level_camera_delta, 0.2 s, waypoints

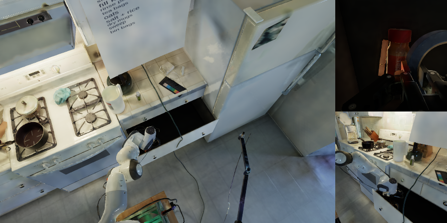R -166 1837 620, -10 99 2, 94 9 33, 18. Camera 1436, 0 89 46, 100 0 0

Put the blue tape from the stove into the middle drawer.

R500503509500502501482
